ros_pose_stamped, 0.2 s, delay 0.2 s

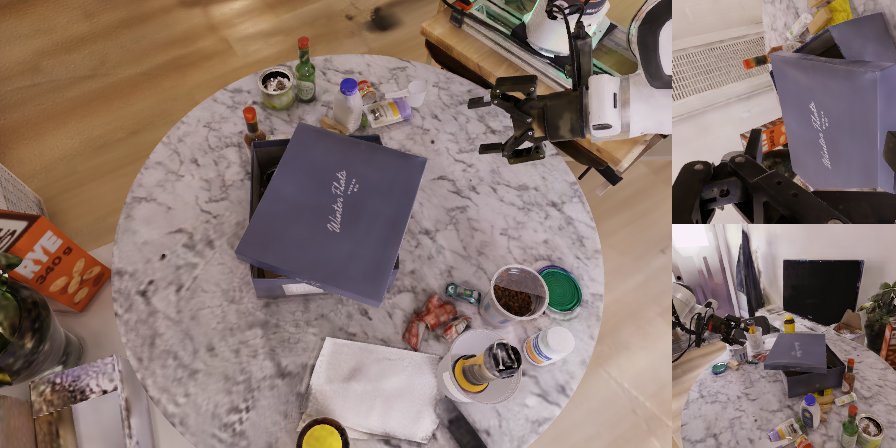R 505 103 277, 47 -74 -48, -6 52 -85, 88. Camera 1000 302 857, -31 -34 -89, -74 67 0
pose: {position: {x: 0.5051, y: 0.1035, z: 0.2768}, orientation: {x: -0.143, y: 0.848, z: -0.470, w: 0.197}}
gripper: {position: 0.0884}

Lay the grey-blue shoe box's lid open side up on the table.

pose: {position: {x: 0.5244, y: 0.1208, z: 0.2029}, orientation: {x: -0.217, y: 0.741, z: -0.589, w: 0.236}}
